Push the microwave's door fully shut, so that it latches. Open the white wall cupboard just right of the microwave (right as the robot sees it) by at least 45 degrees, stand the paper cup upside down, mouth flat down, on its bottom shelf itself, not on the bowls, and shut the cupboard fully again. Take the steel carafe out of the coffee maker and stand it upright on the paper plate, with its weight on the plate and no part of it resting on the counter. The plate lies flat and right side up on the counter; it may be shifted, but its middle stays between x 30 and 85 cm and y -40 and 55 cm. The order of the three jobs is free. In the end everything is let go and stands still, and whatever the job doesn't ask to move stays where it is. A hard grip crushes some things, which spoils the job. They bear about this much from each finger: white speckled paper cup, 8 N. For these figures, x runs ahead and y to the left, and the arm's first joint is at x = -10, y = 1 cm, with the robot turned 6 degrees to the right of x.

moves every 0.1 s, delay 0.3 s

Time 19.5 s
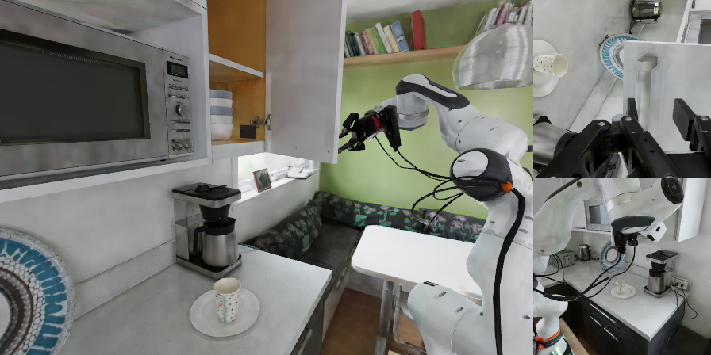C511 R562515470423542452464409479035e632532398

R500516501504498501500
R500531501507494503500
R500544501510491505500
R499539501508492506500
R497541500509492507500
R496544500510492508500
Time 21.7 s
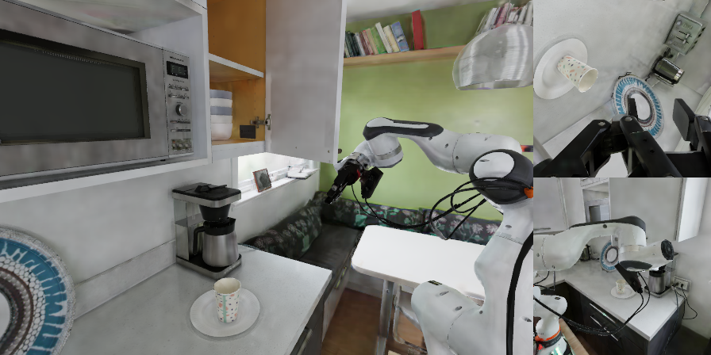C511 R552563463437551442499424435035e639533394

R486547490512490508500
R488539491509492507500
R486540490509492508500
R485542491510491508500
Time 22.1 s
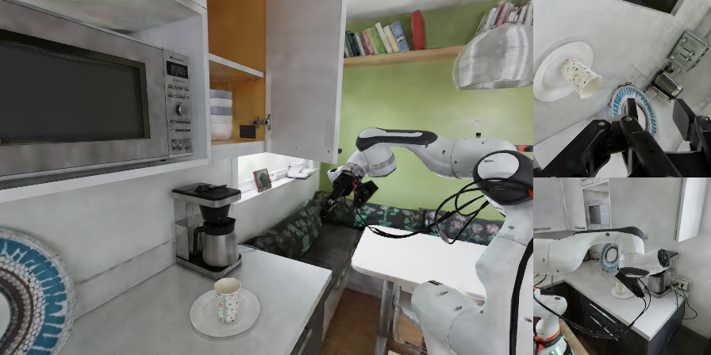C511 R548574460439553441509430429035e640534394

R483547489512490509500
R486538491509492508500
R486539490509491508500
R486542490510491508500
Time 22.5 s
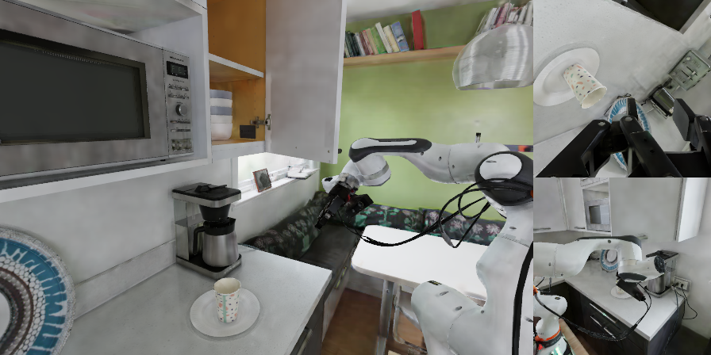C511 R545585457442556441519438424035e641535395

R484547489511490509500
R487539491508492508500
R486540489509491508500
R485542488510490508500
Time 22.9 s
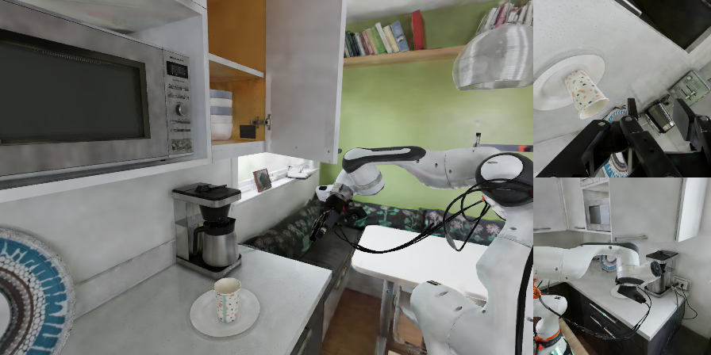C511 R540597454446560441530449420035e642536396

R483544486511489508500
R480545481513488507500
R478544477514488506500
R480539478513489505500
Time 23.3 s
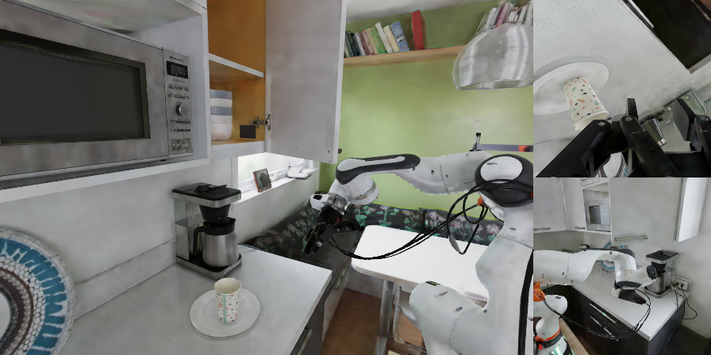C511 R536606451448563442540457419035e643538398

R478534474514488505500
R477531471515488504500
R479527473514489503500
R478525470515489502500
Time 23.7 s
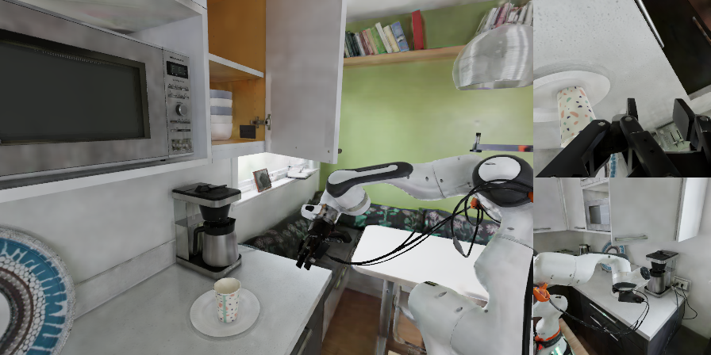C511 R529617444453569445552471420035e642538400

R477524468516489502500
R480523470515490501500
R480524469516490501500
R480525468517489500500
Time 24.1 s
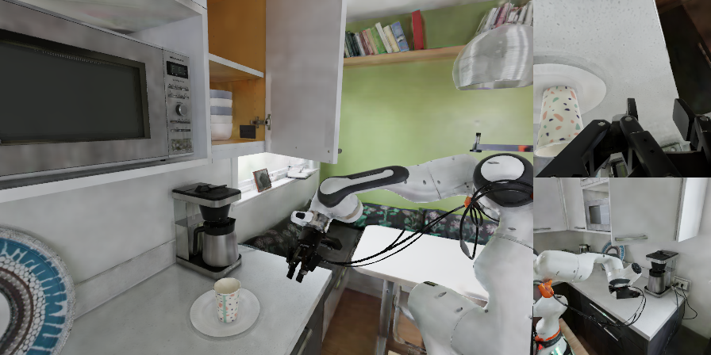C511 R522621437458575450561482423035e640537400

R482525472515490499500
R481526471517489498540
R479528472519489498540
R484525478515492498540
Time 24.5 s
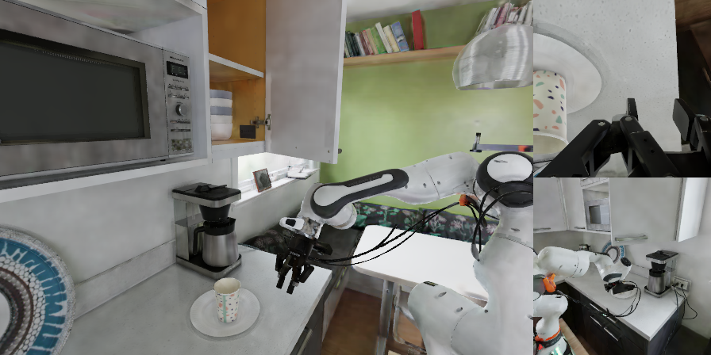C511 R514624427462582458569495428035e638535398

R484525479517492496539
R484525482519492495529
R482524485522492494519
R482525486523492492509
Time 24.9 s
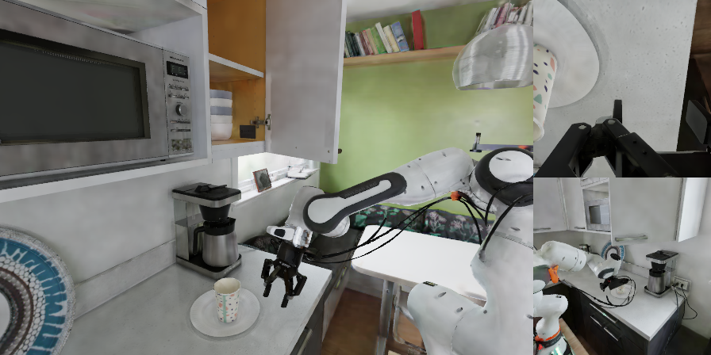C511 R505628417467589470578507438067e631531395

R484525493525493491500
R487524499525494490500
R489522506526495490500
R491520513526496490500
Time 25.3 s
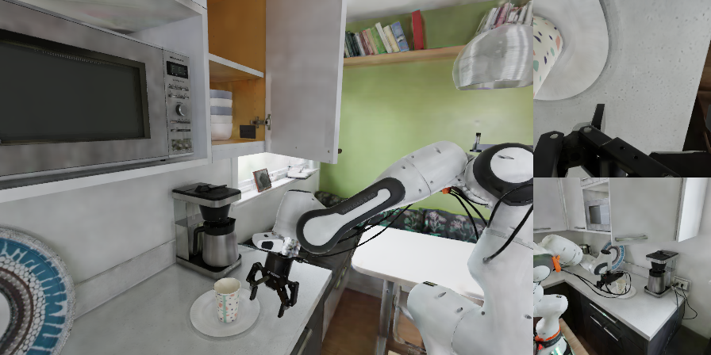C511 R499630411473595485583516447087e624527390

R492518516526497490500
R492517517525497490500
R492518516525497489500
R493518516525497488500
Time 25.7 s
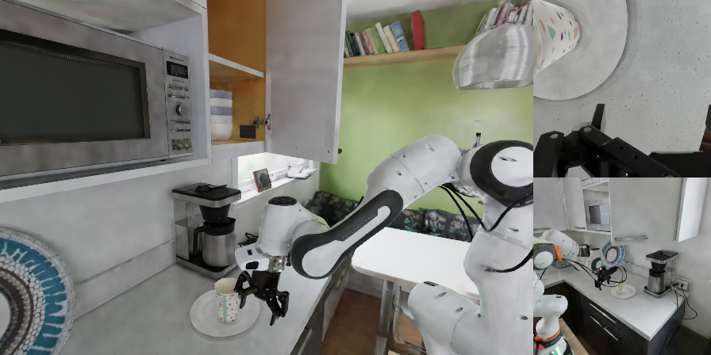C511 R494632409481598510589522459087e613523383

R493517516526497488500
R493516516526497488500
R493516516526497488500
R493516516525498488500
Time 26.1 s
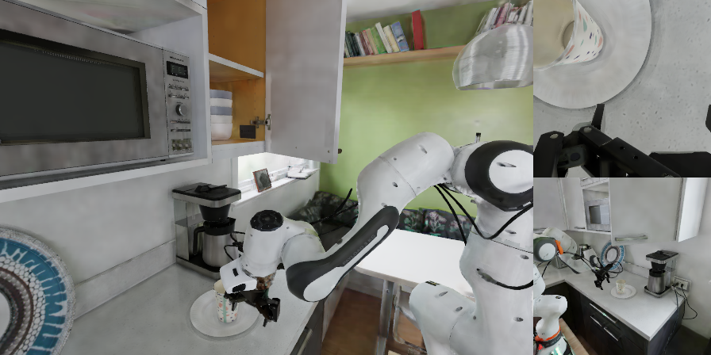C511 R489633410486593534592525471087e603521377

R493517516525498488500
R493517516525498487500
R492517514526498487500
R492516513526497488500
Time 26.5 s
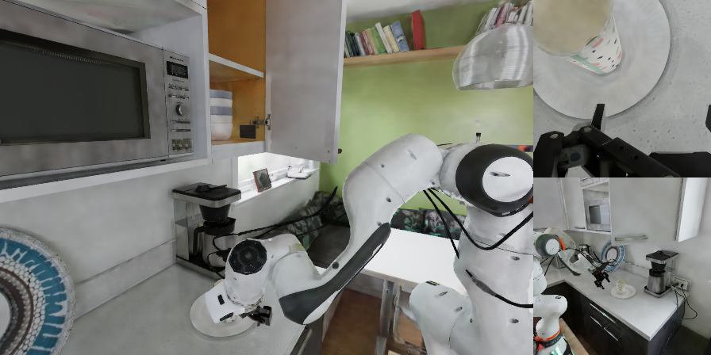C511 R484634411490581557596523483087e593521371

R491516512526497488500
R492516512526497488500
R494516512525498488500
R495516512523499489500
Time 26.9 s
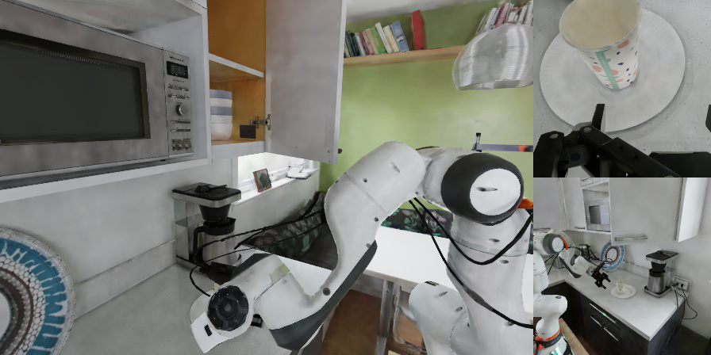C511 R480635413493564576598518494087e581524366

R497515512520499490500
R498514513518499491500
R500513513518500491500
R501513513518500491500
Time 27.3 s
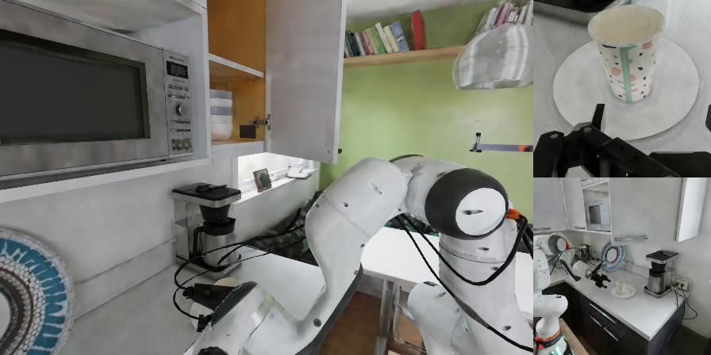C511 R475635413493545589599511502087e570528360

R504513512514501492500
R506513511509501493500
R509512512505502494500
R511510512503503495500
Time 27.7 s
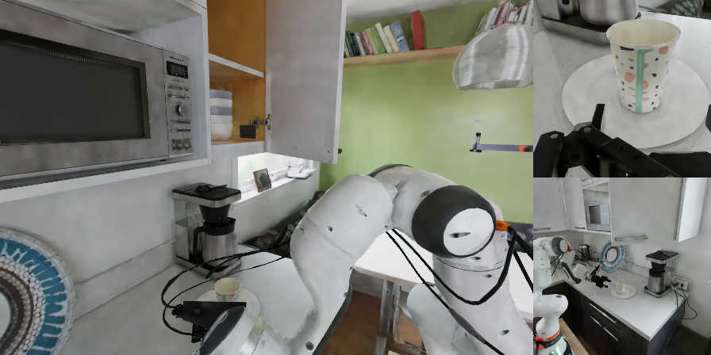C511 R472636414492530595600506507087e563532356

R513509512503503496500
R514509512502503496500
R512510511502503496500
R510509509501502497500
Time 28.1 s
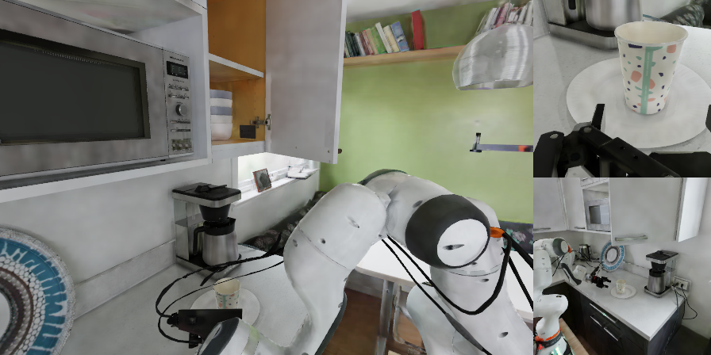C511 R470637414491526596600504508087e560534354

R508506506
R505503503
R503500501
hold
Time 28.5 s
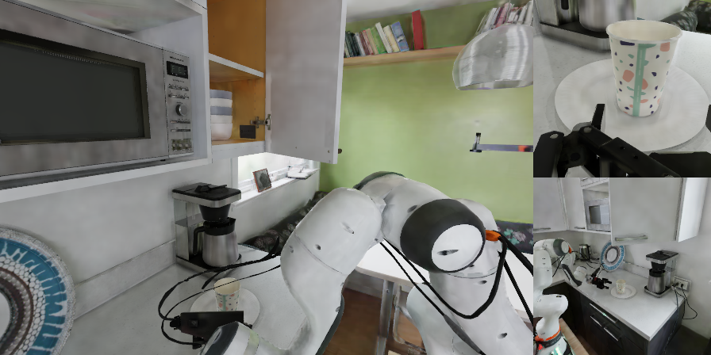C511 R473639416494523597600500506087e558536353

hold
hold
hold
hold
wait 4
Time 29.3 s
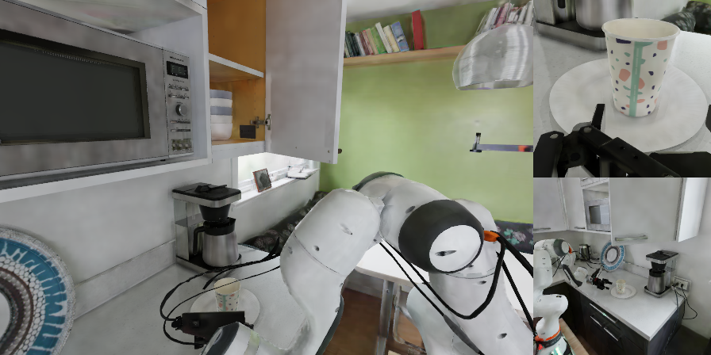C511 R473639417495523597600500506087e558536354

hold
hold
hold
hold
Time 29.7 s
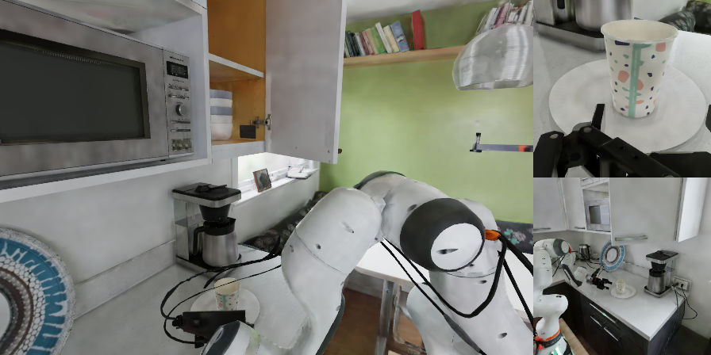C511 R474639417495523597600500506087e558535354

R497506513
R495511527
R495513533
R492513539
R489512537
R487511533502497500500
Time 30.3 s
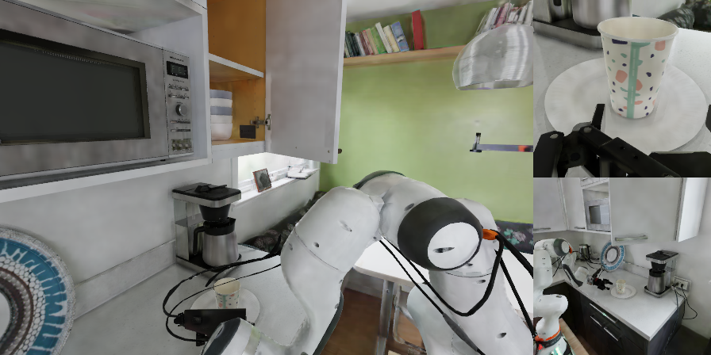C511 R474640420496525597600500504087e558535355

R486509525502497500500
R485507521503497500500
R485505518503497501500
R484504517503497501500
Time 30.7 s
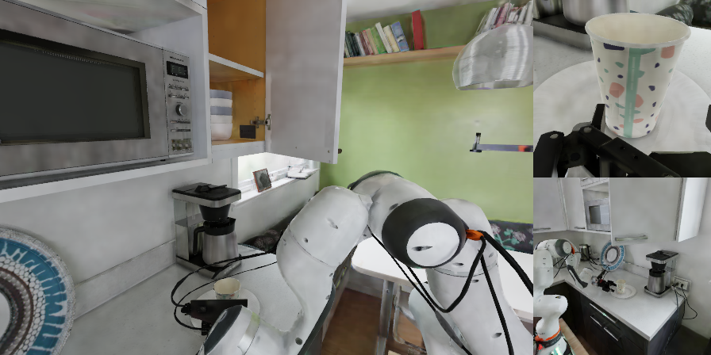C511 R475643430497527596600499503087e556536358

R485504516503498501500
R486504516503498501500
R486504513503498501500
R486503513503497500500
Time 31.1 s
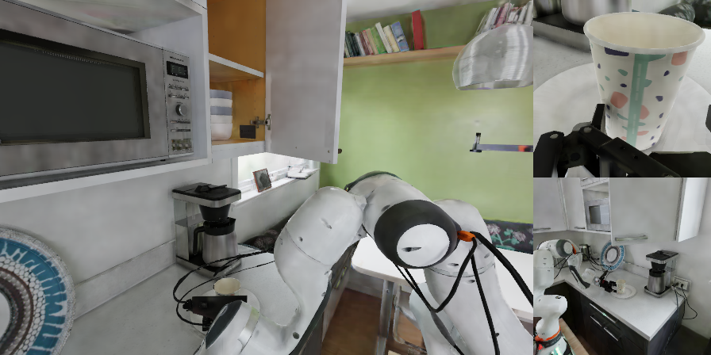C511 R474644435497527596600499504087e555537359

R486503513503497500500
R486502513503497500500
R487502510503497500500
R487502508503497500500
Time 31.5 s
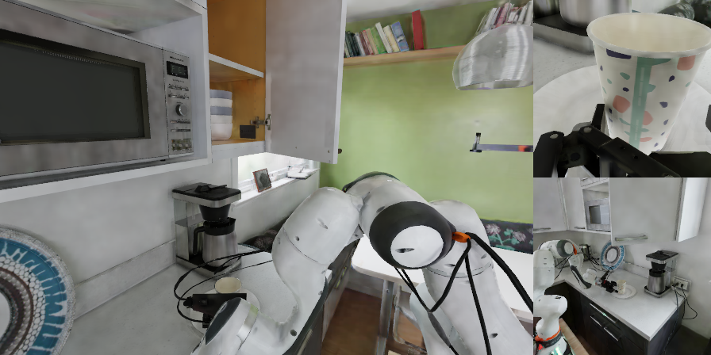C511 R474644438497527596600499503087e554538360

R488502506503497500500
R488502505503497500500
R488502505503497500500
R488502505503497500500
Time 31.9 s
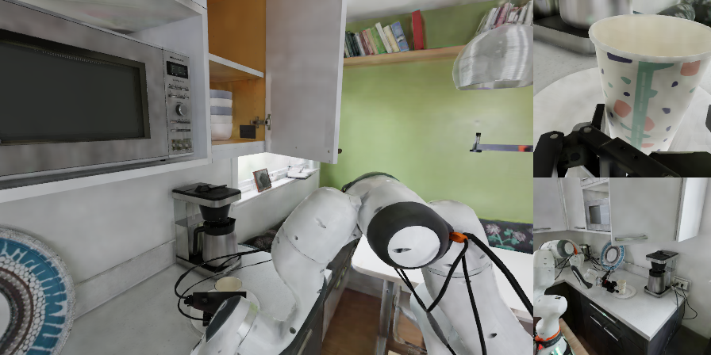C511 R474644439497527596600500503087e554538360

R490503505502498501500
R493503503
R496502502
R498500500
hold
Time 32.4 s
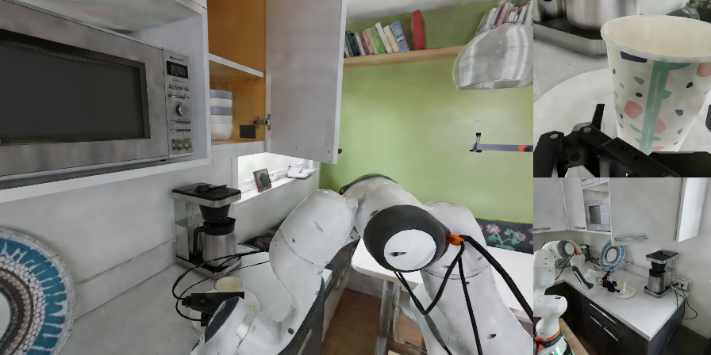C511 R471645440495525597600499505087e552539360

hold
R501499499
R502499499
R502499499
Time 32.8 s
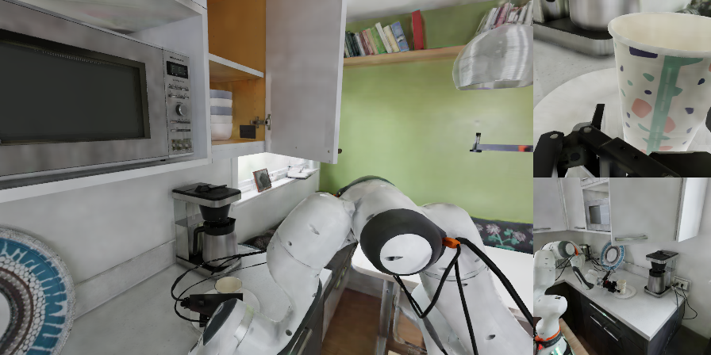C511 R470645441494524597600500506087e551540360

R502499499
R502499499
R502499499
R502499499
R502499499
R502499499
R502499499
R502499499
R502500500
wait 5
R501500503
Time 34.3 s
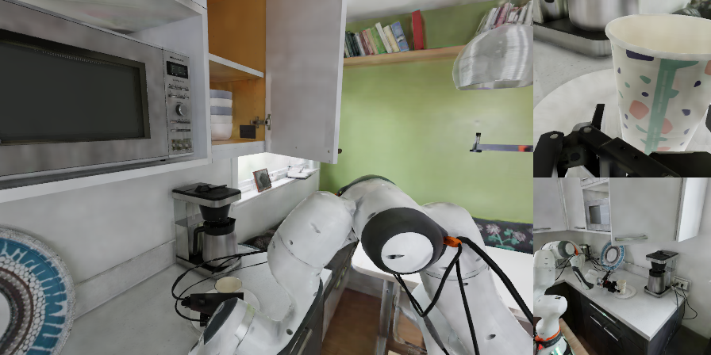C511 R471645441495525597600500505087e552540360

R502500505
R502500505
R501499505
R500499504
R499499503
R499499502
R499499502
hold
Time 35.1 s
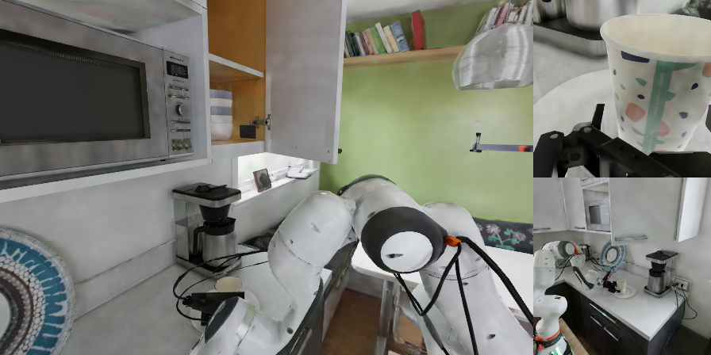C511 R471645441495525597600500505087e552539361

hold
hold
hold
hold
hold
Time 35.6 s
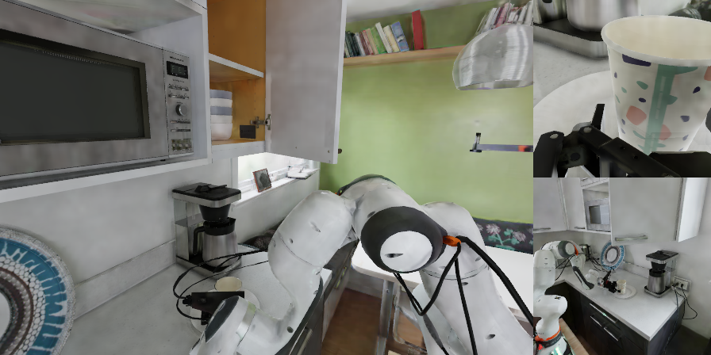C511 R471645442495525597600500506087e552539361

R500500500500500500484
R500500500500500500484
R500500500500500500488
hold
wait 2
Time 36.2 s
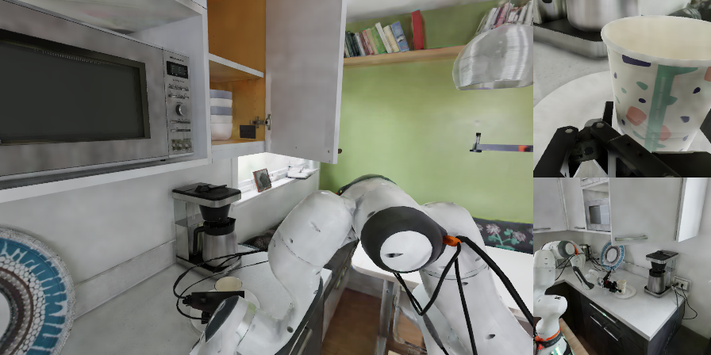C511 R471645442495525597600500506071e552539361

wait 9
R500496500
R500492500
R500484500
R501477500
R501480499
R502485499
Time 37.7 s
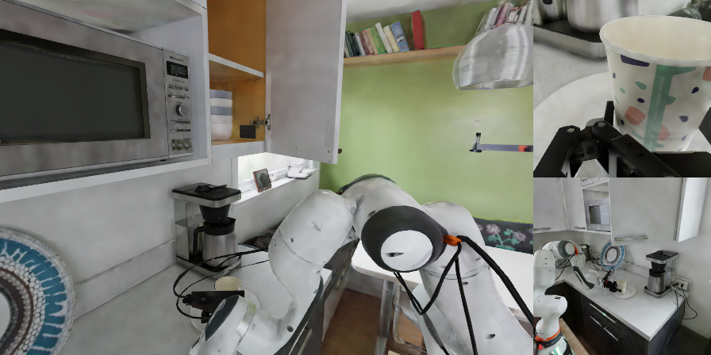C511 R471644442494525597600501506070e553539361

R503492499501500497500
R503496499502500497500
R502498500502500497500
R501497500502500498500
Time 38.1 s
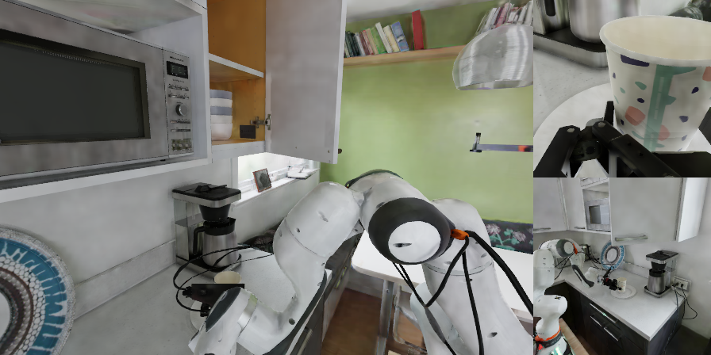C511 R471639442494526596600503506070e555537362

R500497499
R500497499
R499498498
R499499498
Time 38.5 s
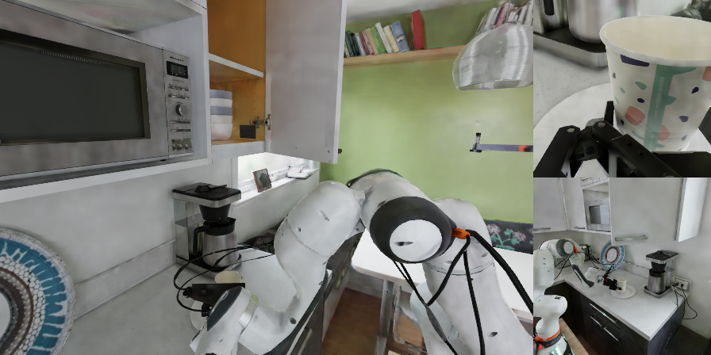C511 R471639442494525597600500506070e556536362

R499499498
hold
hold
hold
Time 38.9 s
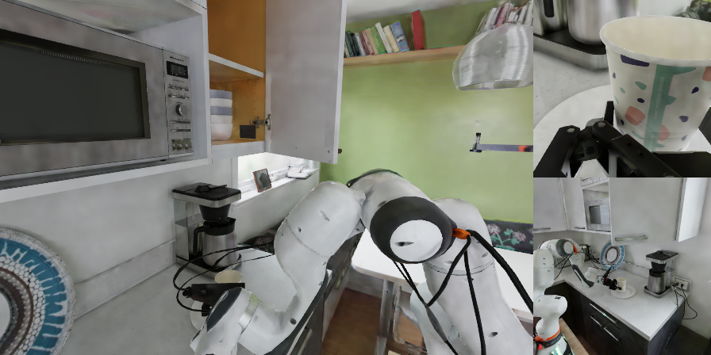C511 R471639442494524597600500506070e556536362

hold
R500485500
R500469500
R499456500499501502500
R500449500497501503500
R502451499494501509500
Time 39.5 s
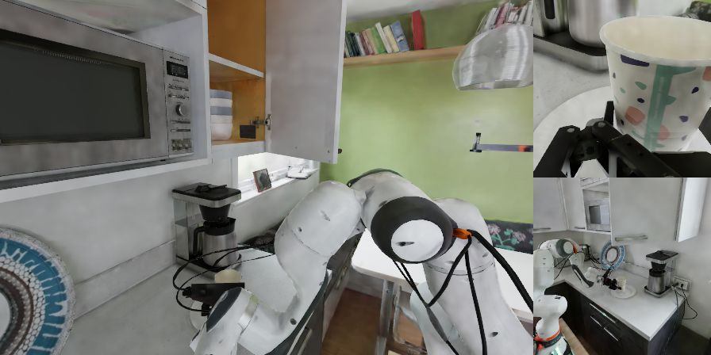C511 R471637442494524597600500506070e557536362

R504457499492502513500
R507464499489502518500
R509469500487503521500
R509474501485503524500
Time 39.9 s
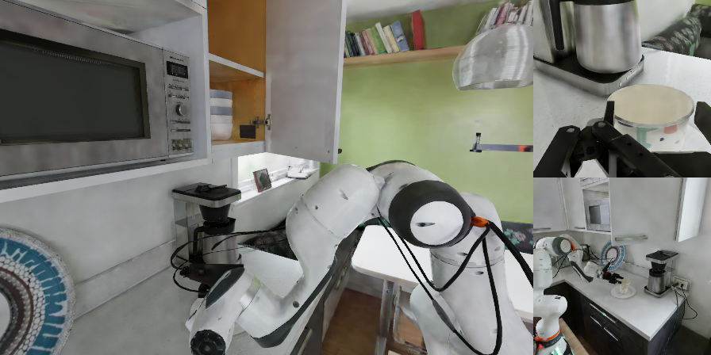C511 R469620442493524597600507506070e566530364

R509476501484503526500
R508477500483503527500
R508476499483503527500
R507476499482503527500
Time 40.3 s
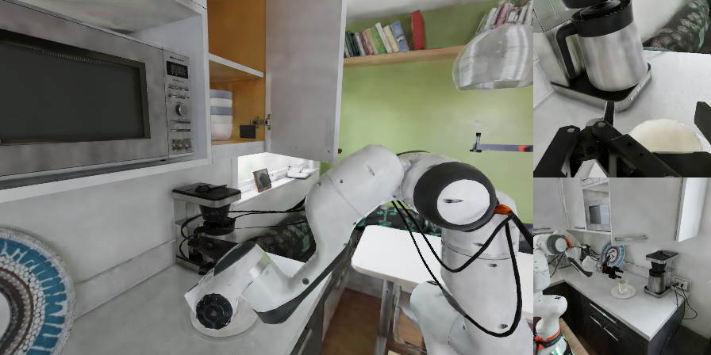C511 R470608442488530595596528503070e577525367

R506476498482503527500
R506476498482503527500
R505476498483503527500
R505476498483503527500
